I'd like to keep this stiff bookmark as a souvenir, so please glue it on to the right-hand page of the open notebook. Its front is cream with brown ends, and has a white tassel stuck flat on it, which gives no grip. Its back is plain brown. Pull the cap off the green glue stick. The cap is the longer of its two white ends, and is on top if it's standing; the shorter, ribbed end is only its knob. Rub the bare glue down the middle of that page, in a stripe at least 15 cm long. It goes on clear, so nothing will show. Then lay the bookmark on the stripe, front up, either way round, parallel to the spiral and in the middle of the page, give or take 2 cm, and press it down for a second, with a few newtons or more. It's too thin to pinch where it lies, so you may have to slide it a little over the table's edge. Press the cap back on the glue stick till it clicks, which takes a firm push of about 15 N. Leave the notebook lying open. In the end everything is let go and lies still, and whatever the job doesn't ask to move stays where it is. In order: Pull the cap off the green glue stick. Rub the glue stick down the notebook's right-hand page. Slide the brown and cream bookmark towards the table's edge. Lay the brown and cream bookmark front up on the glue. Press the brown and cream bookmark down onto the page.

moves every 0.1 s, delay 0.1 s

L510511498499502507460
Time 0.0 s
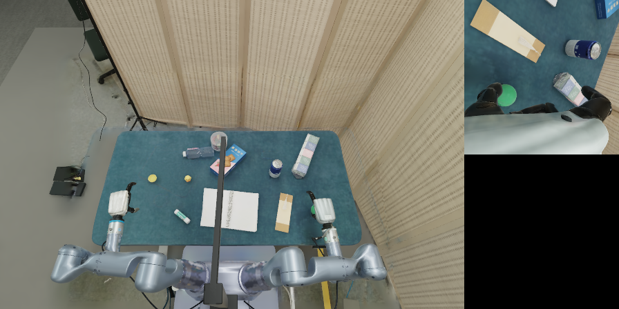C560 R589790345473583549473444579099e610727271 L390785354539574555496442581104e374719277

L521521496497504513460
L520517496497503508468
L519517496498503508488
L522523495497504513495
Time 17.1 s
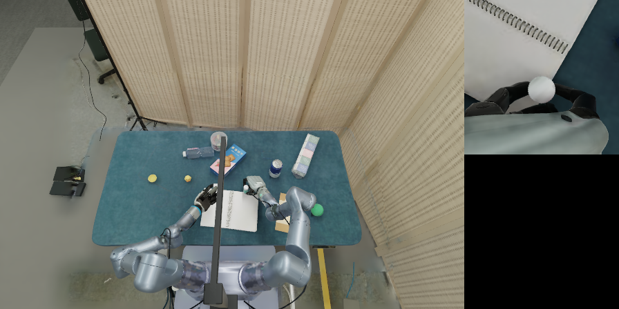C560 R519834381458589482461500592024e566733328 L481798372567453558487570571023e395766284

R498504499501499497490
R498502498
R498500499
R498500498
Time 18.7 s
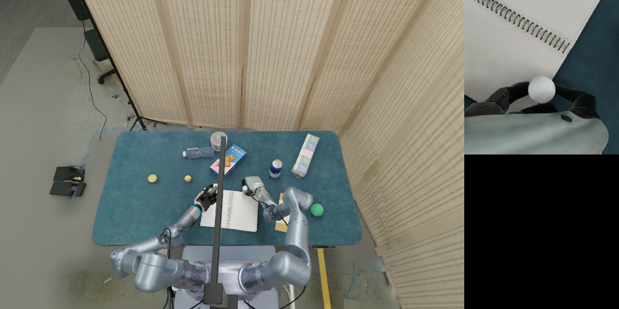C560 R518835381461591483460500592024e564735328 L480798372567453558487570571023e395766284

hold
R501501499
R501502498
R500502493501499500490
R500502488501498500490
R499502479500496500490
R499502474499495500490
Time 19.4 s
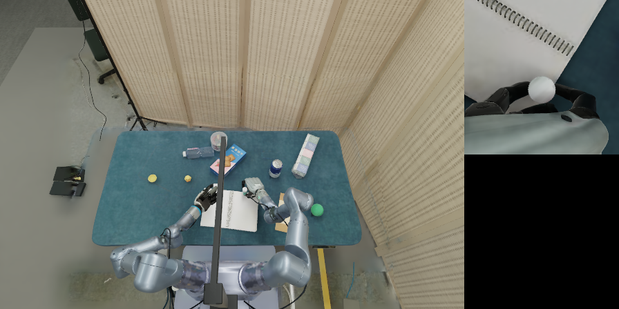C560 R518835378462591483458499591024e565735328 L480798372567453558487570571023e395766284

R499502471499495500490
R499502471499495500490
R499502471499495500490
R500502471500495499490
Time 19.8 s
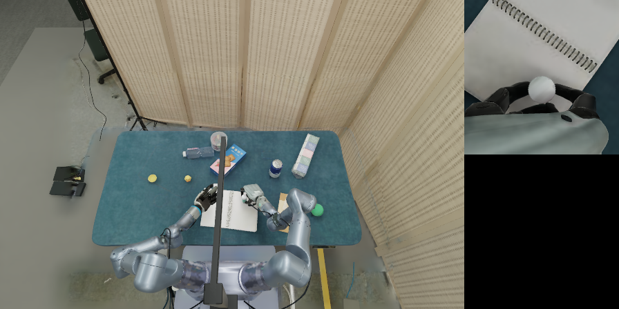C560 R517835369462591480452499588024e567735327 L480798372567453558487570571023e395766284

R499502471500495499490
R499502471499495500490
R498502470499494500490
R499502470499495500490
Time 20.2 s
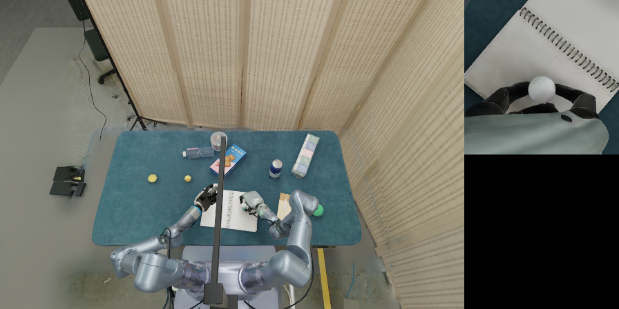C560 R516835357465591478445499583024e570737326 L480798372567453558487570571023e395766284

R498502470499495500490
R498502470499495500490
R498502472499495500490
R499502476499496500490
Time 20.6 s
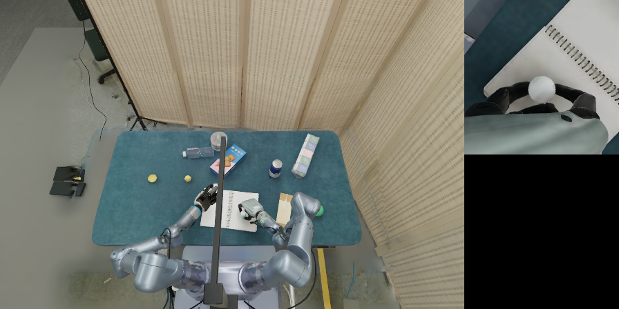C560 R515835347467591476439499580024e572739325 L480798372567453558487570571023e395766284

R499502480499497500490
R500502487
R500502489499498500490
R500502489
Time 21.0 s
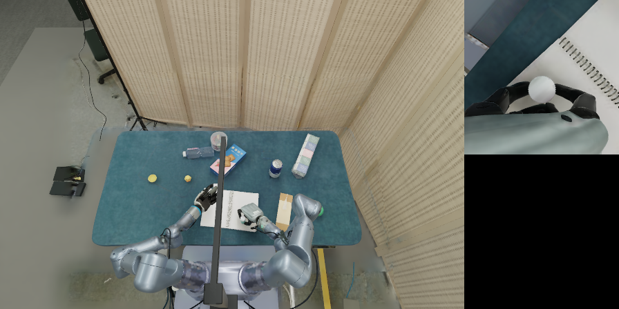C560 R514835340468591474436499577024e573741323 L480798372567453558487570571023e395766284

R499502488
R499502489499498500490
R500502489
R501502489
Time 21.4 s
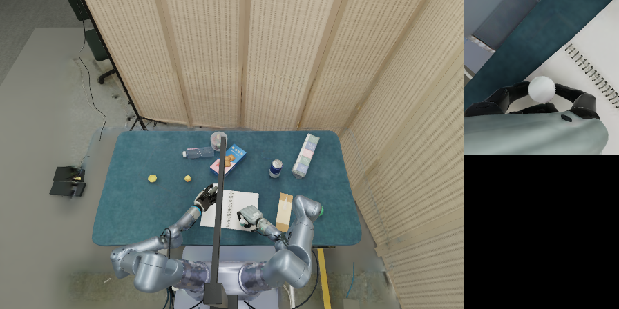C560 R514835337468591474434499575024e573742323 L480798372567453558487570571023e395766284

R500502489499499500490
R500502493
R500502495
R501502496
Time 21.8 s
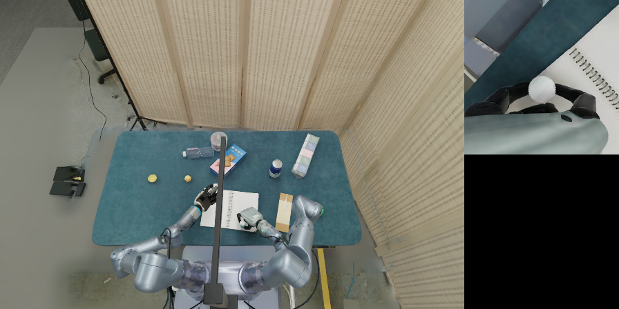C560 R514835335468591473433499574024e574742322 L480798372567453558487570571023e395766284

R501502496
R501502497
R501502497
R501502497
R501502497
R501491498495503506490 L501500500
R501480499491506512490 L502500500
R502477509492507515490 L503500500
R501481513493507515490 L504500500
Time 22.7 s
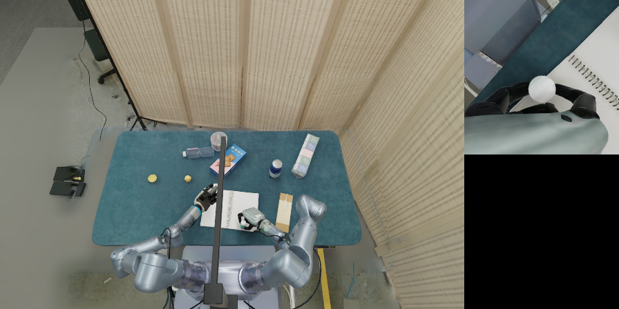C560 R514831334456583467438499578024e577739322 L481798372566453558487570571023e395766284

R502486515493507514490 L504501499
R501487515492508515490 L504501499
R501488516493507514490 L504501499
R501489517493507514490 L504500500
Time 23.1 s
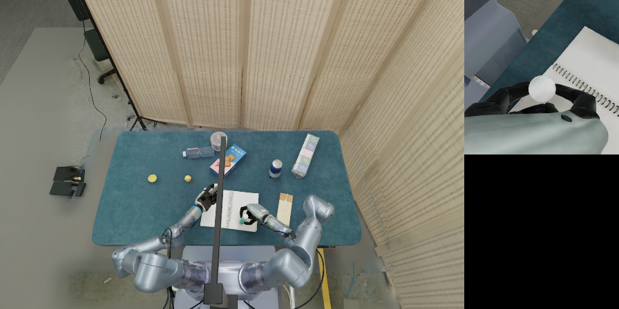C560 R514825339435567463448497586024e582736319 L482798372566453558487570570023e396767284

R501489517492507514490 L505500500
R502489517492507514490 L504501499
R501489517493507515490 L504501499
R501489516493507515490 L504501499
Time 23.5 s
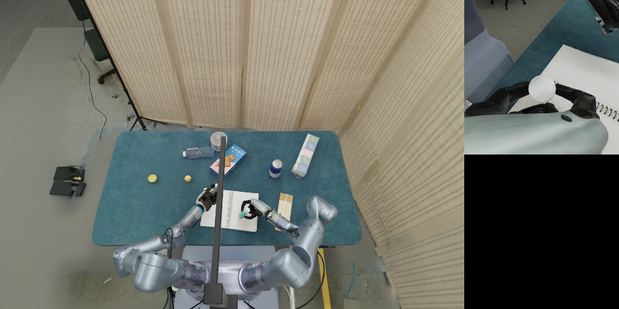C560 R515821345419546464459498591024e585736318 L483798372566453558487570571023e397768285

R500490515492507515490 L504501499
R500489516492507514490 L504501499
R500489515493507514490 L504500500
R500489515493507515490 L504500500
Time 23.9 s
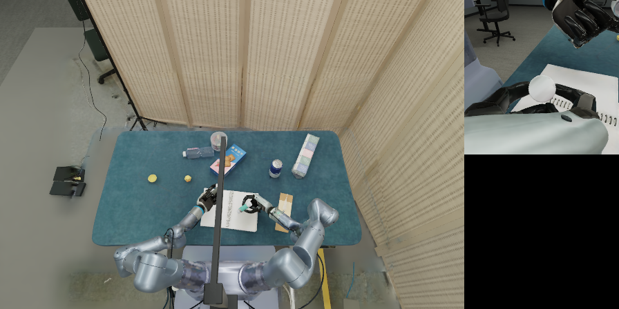C560 R515818351408525469468502595024e586738316 L484799372566453558487570570023e397768285

R500489515492508515490 L504501499
R500489516492508515490 L504501499
R500489516492507515490 L505501499
R500489515493507515490 L504500500
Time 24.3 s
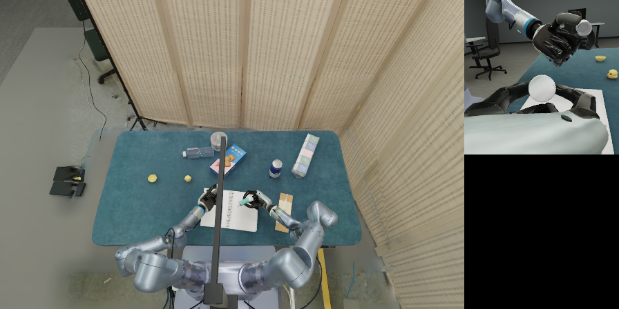C560 R516813358402498480480510597024e586742315 L485799372566453558487570570023e398769286

R499489515493507515490 L504500499e501498507
R500489515492507515490 L504501499e501498507
R500488515492507515490 L504501499
R500489515492508515490 L503501500
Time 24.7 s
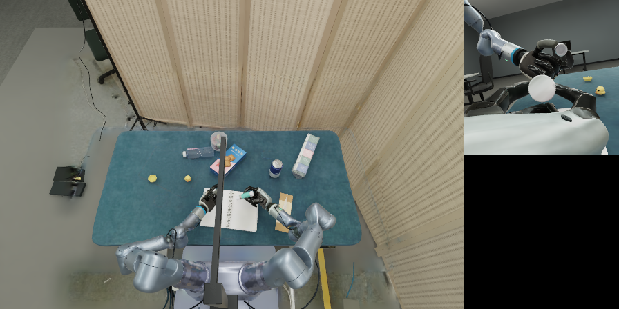C560 R516809364404474492487519597024e585746314 L486799372566453558487570571023e399768287

R499489515492508515490 L504500500
R498489515492508515490 L504500499
R493490512492508515490 L504501499
R488491509492507514490 L504501499
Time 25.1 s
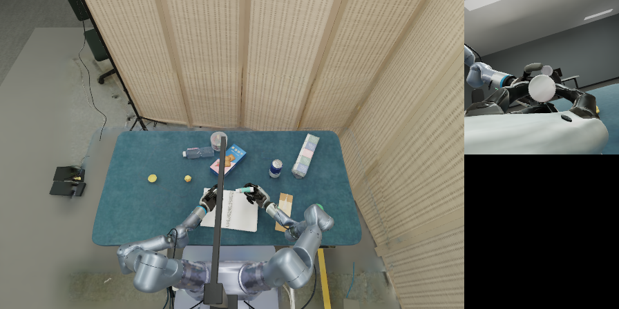C560 R515806370411454507493529595024e584749313 L487799372566453558487570571023e399769288

R491493504495504509490 L504500499
R492495502499502504490 L508501499
R491495502 L511502500e506501510
R489495501 L511501499e506500511
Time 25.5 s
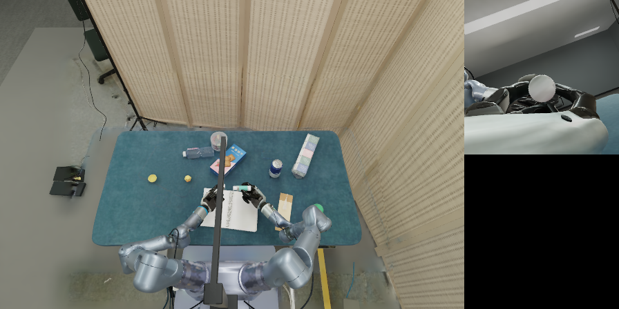C560 R512804371417446515495534594024e582751313 L489799372566453559487570570023e401769289

R494496502 L507501499
R495496501 L506501499
R494496501 L507501499
R492495501 L509501499
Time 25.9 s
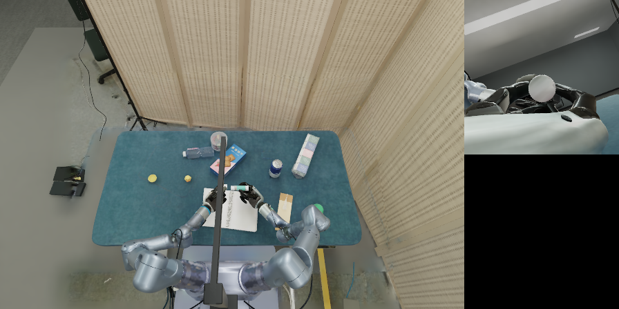C560 R509804371417446515495534594024e582751314 L491800372566453558487570570023e402770291

R492496501 L508501500
R493496501 L507501500e503498510
R494497499 L506499499e501497509
R495497498 L504499498
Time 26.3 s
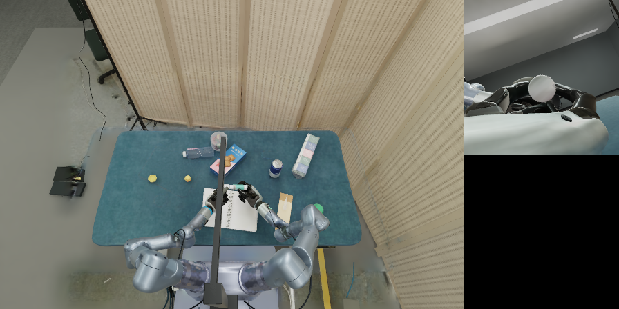C560 R507803372418446516496534594024e581751314 L494801372566453559487570570023e404770293

R497498499 L500499500
R497498499
R498499499
hold
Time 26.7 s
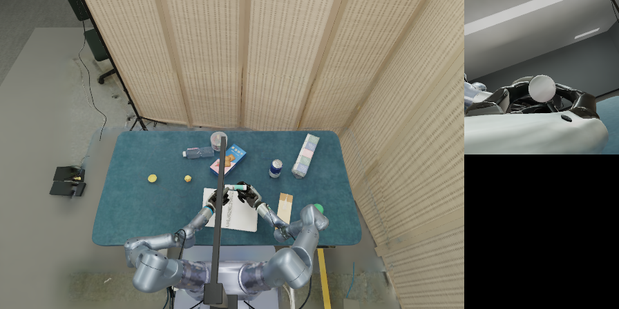C560 R507803372418446515495534594024e581751314 L494801372567453558488570570023e404770294

hold
R497499500 L502500501
R495499500 L504500501
R494499500 L505501501
R493499499 L506501500
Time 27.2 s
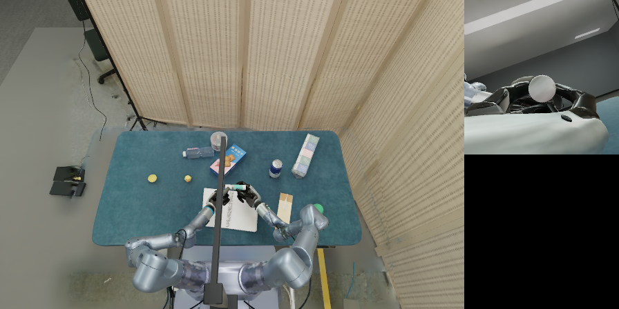C560 R506803372417446515495534594024e580751314 L495801372566453558487570571023e405770294

R491498498 L508501499
R490497497 L510501498e505497511
R488496497 L512501497e505496513
R485496495 L514501495501503500490
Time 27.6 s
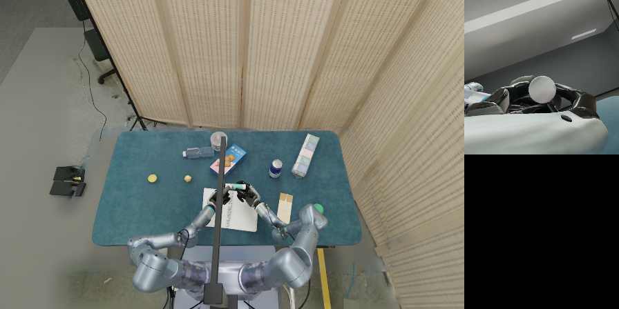C560 R506803373418446518498534594024e580752314 L495801374565453560485570570023e406770296

R486496494501497501490 L513501493500503500490
R488496493501497501490 L512501493499503500490
R492496493501496501490 L508500493499504499490
R495496493501496501490 L505499492499504499490
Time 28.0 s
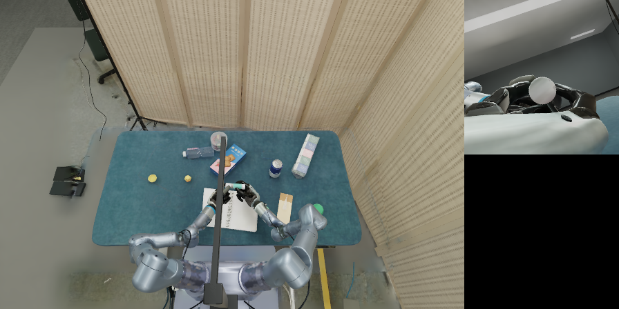C560 R505803373418446518498534594024e579752315 L495801374565453560484569571023e407770297

R497497494501497500490 L503499493499504499490
R500498495 L501500495e495493507
R503499496 L499500496e495492507
R506500498 L497499497
